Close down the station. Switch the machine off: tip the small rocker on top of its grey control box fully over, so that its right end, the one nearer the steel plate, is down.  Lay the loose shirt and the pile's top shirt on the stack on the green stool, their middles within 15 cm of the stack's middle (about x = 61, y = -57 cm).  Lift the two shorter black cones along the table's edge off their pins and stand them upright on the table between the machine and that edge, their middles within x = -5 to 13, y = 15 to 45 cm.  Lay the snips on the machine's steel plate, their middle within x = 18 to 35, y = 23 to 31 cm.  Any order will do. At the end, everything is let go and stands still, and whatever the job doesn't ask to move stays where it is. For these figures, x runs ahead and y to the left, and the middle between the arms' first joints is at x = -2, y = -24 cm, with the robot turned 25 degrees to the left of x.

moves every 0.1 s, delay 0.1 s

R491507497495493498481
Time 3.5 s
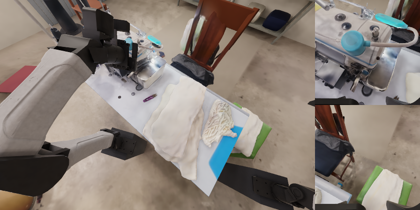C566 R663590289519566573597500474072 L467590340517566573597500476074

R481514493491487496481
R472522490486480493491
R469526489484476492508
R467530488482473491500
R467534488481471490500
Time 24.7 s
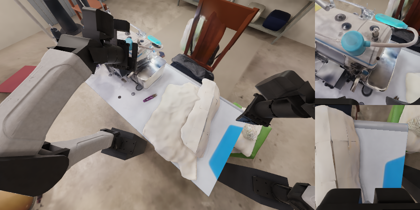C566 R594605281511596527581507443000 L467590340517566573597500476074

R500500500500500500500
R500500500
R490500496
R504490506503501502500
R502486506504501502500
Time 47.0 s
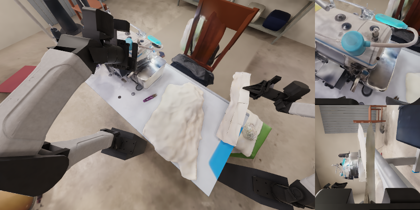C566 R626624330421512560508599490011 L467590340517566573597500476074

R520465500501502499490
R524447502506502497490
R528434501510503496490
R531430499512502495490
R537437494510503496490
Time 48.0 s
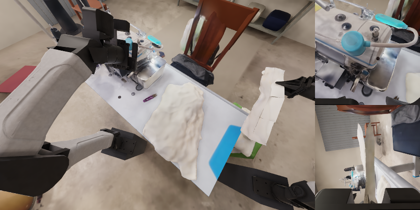C566 R656604325434518573505598480011 L467590340517566573597500476074

R551475477509506494490
R551483476508506494490
R551491475507506494490
R552497475507506494490
R552505476507506494490
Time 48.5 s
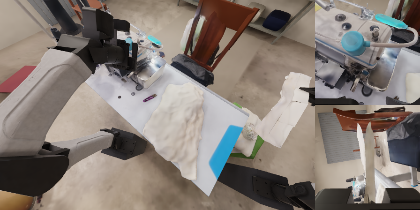C566 R680604315447519582504598479011 L467590340517566573597500476074

R552514477505506495490
R548527478503506496490
R544536479502506497490
R539542480501506497490
R535545481500506497490
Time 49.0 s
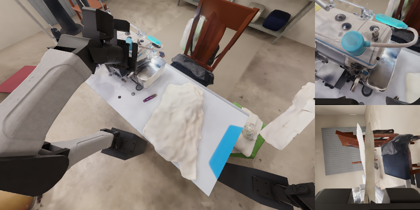C566 R701616304460521589505598479011 L467590340517566573597500476074

R530550482500506496490
R526554483499506496490
R519558484498506498490
R512561485497505501490
R505561488496504502490
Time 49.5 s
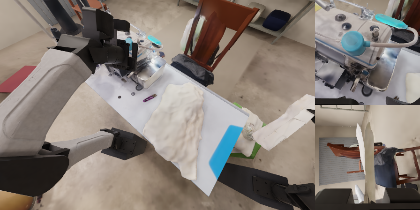C566 R713636298471524593509597478011 L467590340517566573597500476074

R501559489496503503490
R499551492497502502490
R498545493498502502490
R496529494
R495516495499500504490
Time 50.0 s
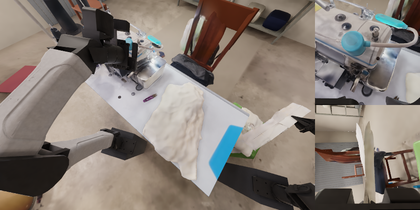C566 R714654296475527593509596474011 L467590340517566573597500476074

R495507497500499504490
R497505498500499503490
R497505497500499503490
R497505498500499503490
R497504498500499503490
R497501498
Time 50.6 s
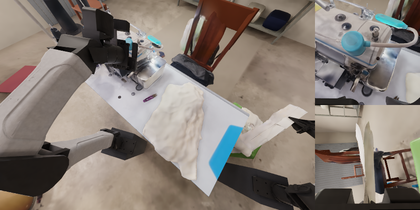C566 R714657295475528593507596473011 L467590340517566573597500476074

R499499499
R500497500
hold
hold
hold
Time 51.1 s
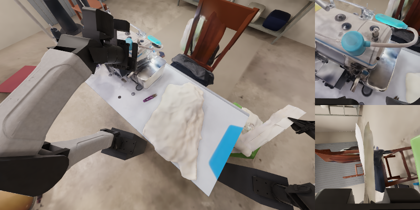C566 R713656295473527593505596473011 L467590340517566573597500476074

hold
hold
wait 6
R506515504499500499490
R513529508497501499490
R516545511496501499490
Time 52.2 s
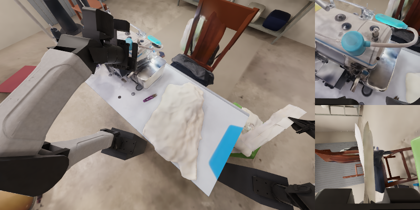C566 R716659296474527593507596474011 L467590340517566573597500476074

R516553511494502499490
R515558511493502498490
R515558511493503497490
R514558509493503496490
R512559507492503497490
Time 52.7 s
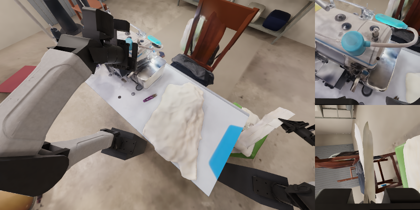C566 R723681299476533591507594467011 L467590340517566573597500476074

R508557506493502498490
R506556505493502497490
R503551504494501497490
R502547504495501497490
R500541504496501497490
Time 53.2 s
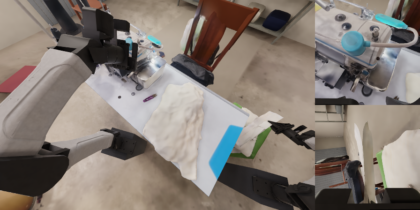C566 R727703300479540589507592460011 L467590340517566573597500476074

R498537504496500498490
R497535504496500499490
R497535504497499498490
R496532503497500498490
R496529503498500497490
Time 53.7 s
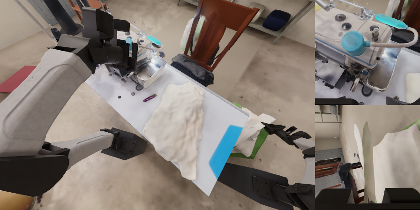C566 R727716300479543588506590458011 L467590340517566573597500476074

R497520503498500497490
R498513503498500497490
R499508503497500498490
R499506503498500497490
R499507502498500497490
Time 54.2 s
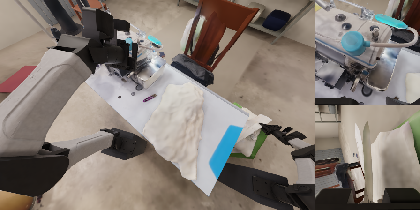C566 R727719300479543588506590458011 L467590340517566573597500476074

R498508502498500497490
R497507501497500499490
R498506500
R499505499
R500503499
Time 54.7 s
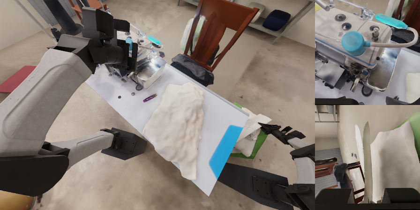C566 R726720301479545587507589456011 L467590340517566573597500476074

R501502499
R500502500
R500501500
hold
hold
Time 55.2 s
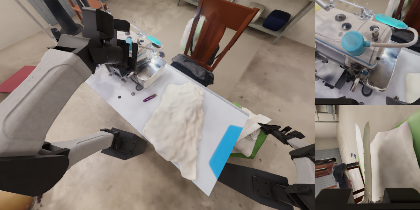C566 R726721301480545587508589456011 L467590340517566573597500476074

hold
R500500500500500500523 L503509494501506500463
R500500500500500500523 L506517487501511499463
R500500500500500500521 L508526479501517499478
L510528477502521499500
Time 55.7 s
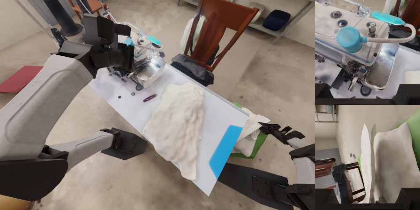C566 R727721301480545587509589455036 L468594337523565572595500470033

R502494490 L512529476502524499500
R504489480 L514531474502526499500
R506477473499499500500 L515533475502527499500
R519462472501499495500 L516534477503527498500
R524448475499497491540 L516534480503528498500
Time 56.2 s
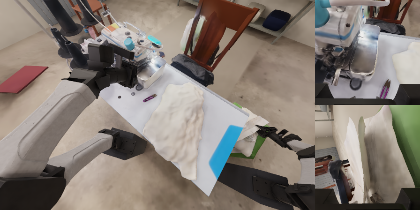C566 R721723291477549584503587451033 L472607328544563564583498445037

R522442477496495488540 L516535481503528498500
R518439480491493484527 L516535484503527498500
R514440481487492481505 L516536486503526498500
R509442482483491479500 L515538489502523499500
R504444483481490478500 L514541490500520499500
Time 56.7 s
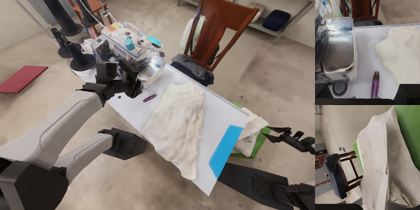C566 R722703281476563574516578439074 L477621324563559550563499422037

R499447484480490478500 L513540493500515499500
R493450487479490477500 L513540495500511499500
R489452487479490477500 L511536495499507500500
R488453486479490477500 L510534494497505500500
R492457487482492479500 L507523494497503500500
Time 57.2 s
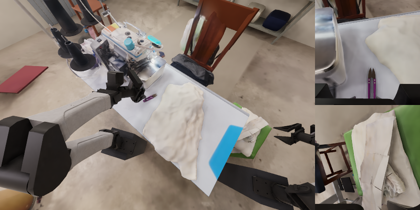C566 R715684276485585551543552426074 L481635324569557544554501416037

R494461488484493481500 L504514493497502501500
R499473490489497487500 L502508494497502500500
R502484492493499492500 L501506495
R504490494497500496500 L501506496
R503491496 L501506496
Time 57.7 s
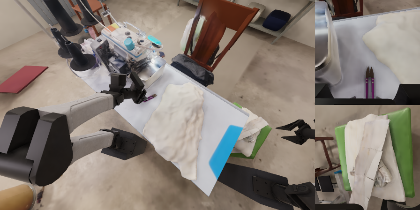C566 R713677273495592538554534424074 L482637324570558543553499415037

R502489498 L501505496
R501489499 L501503497
R502489500 L500502498
R503491502 L500502498
R502494502
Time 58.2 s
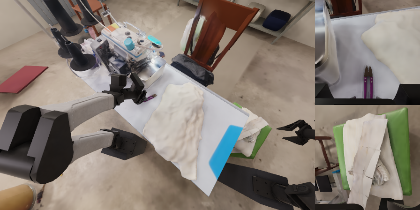C566 R713675273496593538555534424074 L482638323570558541552498415037

hold
hold
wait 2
L503504501
L506508501501501500500
L507512500
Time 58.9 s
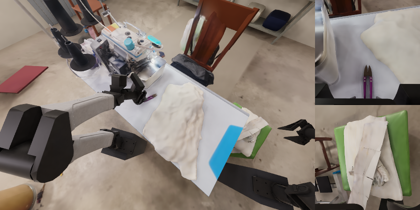C566 R713674273496592538555534424074 L483639323571557541551499414037

L507514499499501501500
L504513500
L501511501
L499507502
L498504502
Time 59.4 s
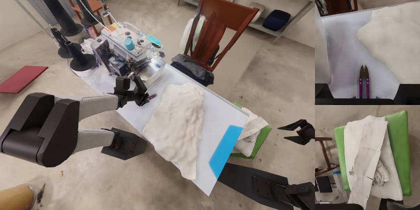C566 R713674273496592538555534424074 L485644322572558538548498412037

L499501502
L499500502
L499500502
L499500503
L499500502
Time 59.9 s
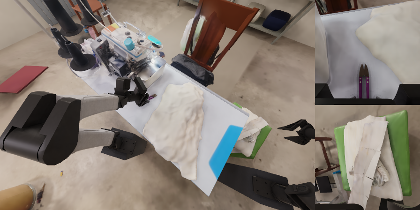C566 R713674273496592538555534424074 L485644323571558539549499413037

hold
hold
hold
hold
L500500500
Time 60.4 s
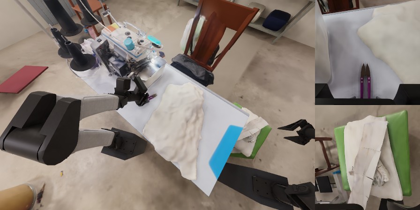C566 R713674273496592538555534424074 L485644323571559540550499413037

L500501500
L500503500
L500504500
L500504499499500500463
L500503499499500500463
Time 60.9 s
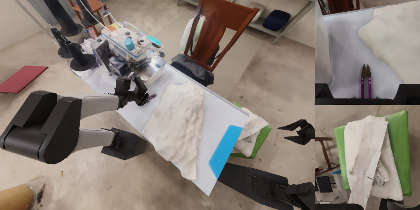C566 R713674273496592538555534424074 L485644324571558541550500413021

L500503497498500500479
L500503497498500500488
L500503497498500500488
L500503497498501500488
L500503497
L500503497
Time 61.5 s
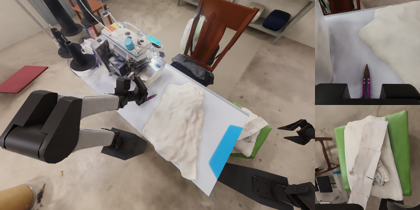C566 R713674273496592538555534424074 L485644324571558541550500413012

L500503498
L499503498
L499503498
L499502498
L499502498
L499502498
L500490498
L501477498
L503462502502498500490
L505450511507496500490
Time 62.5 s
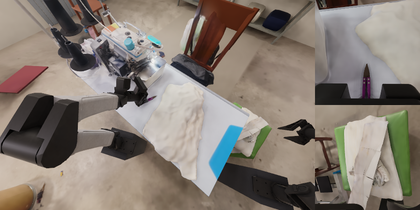C566 R713674273496592538555534424074 L484644318570563535550492414012

L508438524512491501490
L508432530513487502490
L507436531513482504490
L504440532513477505490
L502446535513474506490
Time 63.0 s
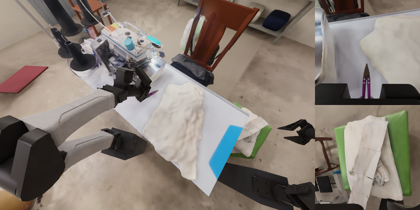C566 R713674273496592538555534424074 L489627323561564546559502419012

L499449537513471506490
L498455541513470506490
L496462542512470506490
L493472542511470506490
L490476543511471506490
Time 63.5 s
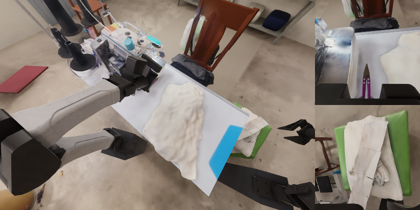C566 R713674273496592538555534424074 L491616335537564568579517441012

L489480542511474505490
L488481542512477504490
L488486538511482502490
L486491534510485502490
L481494529508487503490
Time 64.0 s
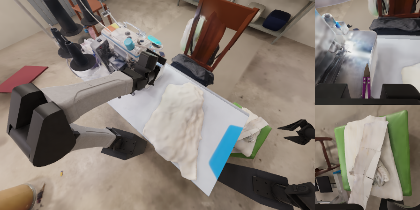C566 R713674273496592538555534424074 L492618346521561577588524458011

L476497524507488504490
L476497517505490504490
L483499510502494504490
L484500507501495504490
L485500507501495504490
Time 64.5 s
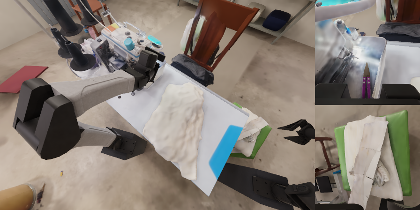C566 R713674273496592538555534424074 L490617350516557581590526465012

L485500507501495504490
L485500507501495504490
L485500507501495504490
L485500507501495504490
L485497507502495504490
L485494507501495504490
L484493508501495504490
L484492508502495504490
L485495508502495503490
L485498509502495503490
L485498508502495503490
L485498508502495503490
L484498508502495503490
L485498508502495503490
L485498508502495503490
L484498508502495503490
L484498508502495503490
L485498508502495503490
L486494507502495503490
L488489506502495503490
L488485507502495503490
L489481507502495503490
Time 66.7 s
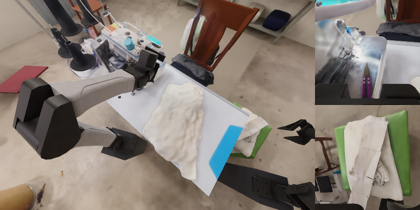C566 R713674273496592538555534424074 L489617350514558580590526465012

L489481509503495502490
L489481511505496501490
L491481512505497500490
L494482511505498499490
L497482510505499499490
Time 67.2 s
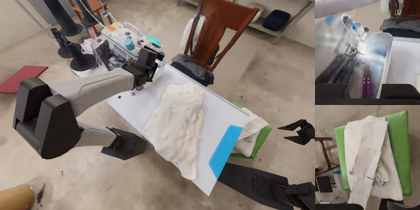C566 R713674273496592538555534424074 L486617350510560579590528467012

L498482509505499499490
L498485509505499499490
L498487509505499499490
L498490508505499499490
L498494507504500500490
L497498505
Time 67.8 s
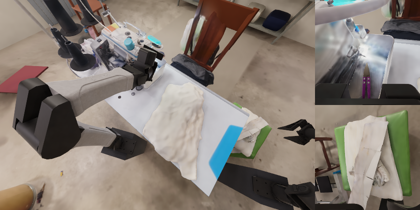C566 R713674273496592538555534424074 L486616351510558581591528468012

L496502504
L496503502
L495504501
L496502501
L496501501
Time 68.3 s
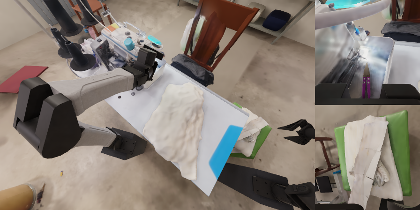C566 R713674273496592538555534424074 L486616352511557581591528468012

L496501501
L496501501
L496501501
L497500501
hold
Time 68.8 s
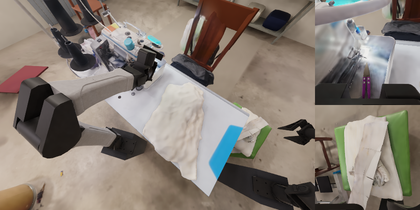C566 R713674273496592538555534424074 L486616352510557582590529469012

hold
hold
hold
L500499500500499500515
L500499500500500499515
L500499500500500499514
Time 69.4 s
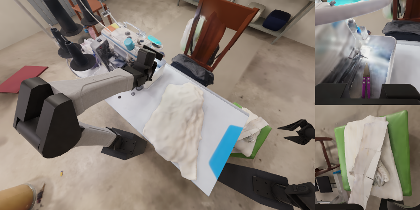C566 R713674273496592538555534424074 L485616352509557582590530469028

hold
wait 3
L501492493
L499483486500499498500
L496474478500498495500
L493466474502496491500
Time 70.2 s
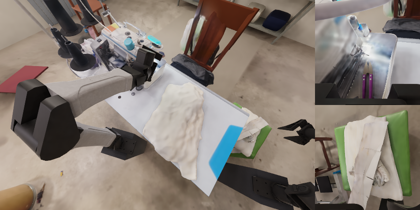C566 R713674273496592538555534424074 L483615349508559580590529469027

L491462470503493486500
L488465465502491483500
L482469467501489481500
L477470472502488481500
L470470484503486483473
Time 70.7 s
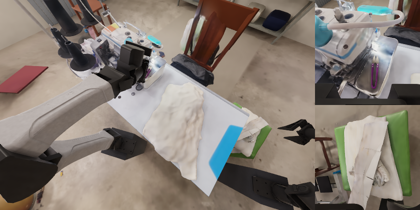C566 R713674273496592538555534424074 L476601337509555583597513481027

L465470493503486486473
L459470505504485490489
L457463515507486492500
L455456525510487494500
L455455529510488497500
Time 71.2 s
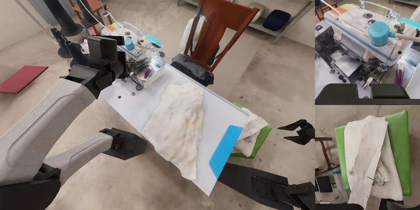C566 R713674273496592538555534424074 L455592339493551586600503506000

L457462535508489499500
L460470541507490500500
L462478547506491501500
L464482550505492501500
L467487553504493501500
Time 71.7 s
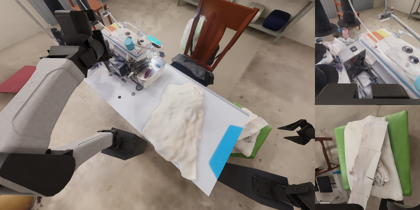C566 R713674273496592538555534424074 L436583356477544587597500526000

L469489554504494501500
L473492553504495501500
L474494552504496502500
L480495544504498502500
L485496537503500501500
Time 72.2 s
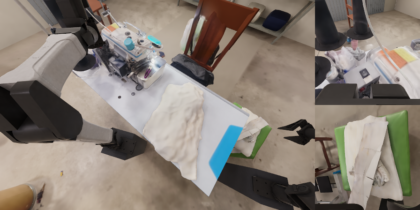C566 R713674273496592538555534424074 L423585377468541585594500535000

L493494523
L498490514502502501500
L501487508503502501500
L501487507503502501500
L500490506
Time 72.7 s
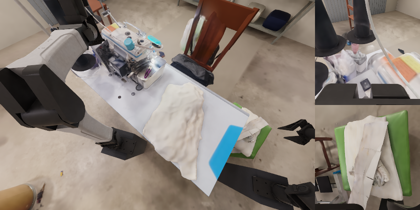C566 R713674273496592538555534424074 L421586381468541585594500535000

L500490506
L500492505
L500496503
hold
hold
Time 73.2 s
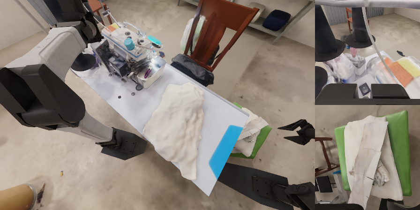C566 R713674273496592538555534424074 L422583383469540587594500534000

hold
hold
hold
L497501507
L494503514
L492509518
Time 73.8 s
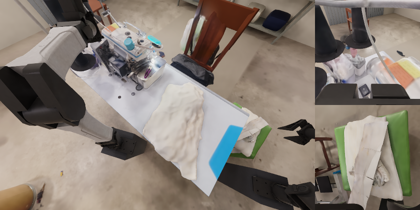C566 R713674273496592538555534424074 L421583385469539587594500534000

L491514519
L495515512
L498515506
L501512500
L502515497
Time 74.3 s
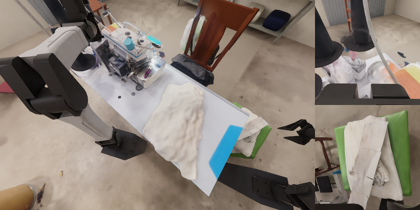C566 R713674273496592538555534424074 L418586391469537588594499534000

L502522495496500500500
L502525493495500499500
L502521494496500499500
L502519494496500499500
L502517494496500500500
